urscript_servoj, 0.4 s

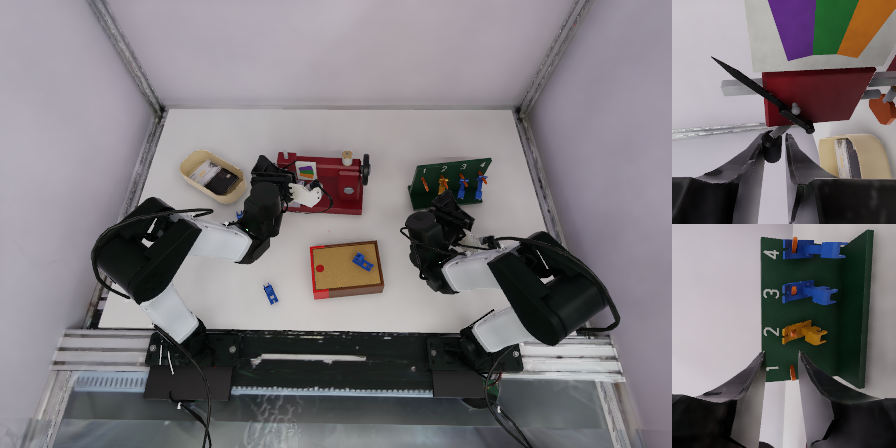R joints 32 85 17 40 67 105, 329 -268 120, 78 -60 -16, -24 -5 -97, 24. L joints -35 98 33 56 -31 84, 404 165 164, 99 -6 -13, -13 -2 -99, 14. Camera -147 -22 874, 48 2 -88, 2 -100 -1
servoj([0.5555, 1.4870, 0.2943, 0.6962, 1.1714, 1.8387]) # right
rq_move(181) # right
servoj([-0.6138, 1.7141, 0.5804, 0.9842, -0.5383, 1.4649]) # left
rq_move(211) # left

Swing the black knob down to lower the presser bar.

rq_move(182) # right
servoj([-0.6433, 1.7752, 0.5150, 1.0481, -0.5693, 1.4527]) # left
rq_move(214) # left
